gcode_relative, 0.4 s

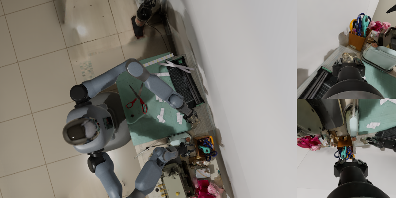R 577 -309 240, 75 -15 -65, 20 98 0, 26. L 652 -161 59, 37 -59 -72, -85 -53 -1, 50. Camera 394 23 1987, -1 3 -100, 96 -28 -2

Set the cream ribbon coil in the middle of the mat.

T1 G91 G1 X0.0 Y0.0 Z0.0 A0.0 B0.0 C0.0 S27.5
T2 G91 G1 X-36.7 Y32.0 Z1.7 A0.1 B0.2 C5.7 S35.6
